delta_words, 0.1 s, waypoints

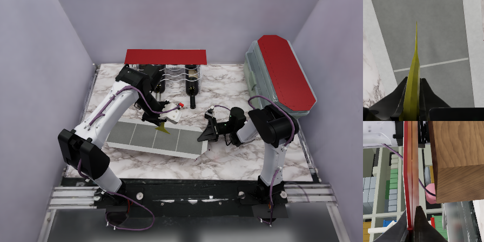R 83 766 341, -99 4 -14, 5 100 -5, 3. L -83 649 356, 47 87 -17, -36 1 -93, 7. Camera 852, 0 87 49, 100 0 0

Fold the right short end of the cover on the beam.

R left 1 up 12 away 6 tipaway 3 cw 2 tipleft 1 close 3 L right 0 tipaway 0 close 7
